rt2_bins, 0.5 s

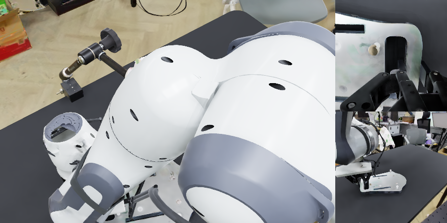R 476 266 30, -3 -2 -100, 33 95 -3, 23. Camera 88 295 883, 51 -31 -80, -52 -86 0

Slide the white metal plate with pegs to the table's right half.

0 104 76 127 128 128 142 255
